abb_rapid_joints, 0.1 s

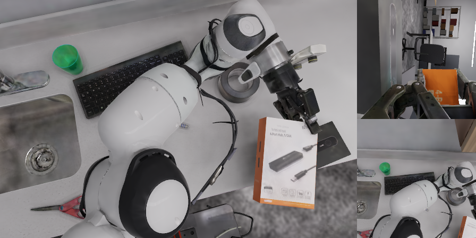R joints -1 66 -56 -68 -18 75 -156, 345 -488 162, -95 -23 -20, -19 -6 98, 41. Camera 294 -150 758, 25 -7 -97, -26 -97 0
MoveAbsJ [-1.0,66.4,-56.5,-68.1,-17.7,75.1,-156.2], vmax, fine, tool0;
g_MoveTo 40.9;

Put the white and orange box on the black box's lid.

MoveAbsJ [0.3,61.0,-52.6,-76.1,-26.2,86.4,-154.5], vmax, fine, tool0;
g_MoveTo 1.4;
